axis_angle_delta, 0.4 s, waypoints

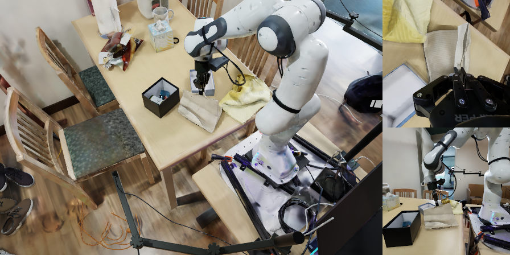R 407 83 130, -32 24 -92, -35 87 35, 9. Camera -266 616 1133, 45 -31 -84, -57 -82 0

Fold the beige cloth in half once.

position: 1.6 -2.5 -5.7; rotation: 0.96 -0.04 0.28 9.8; gripper: 0.5
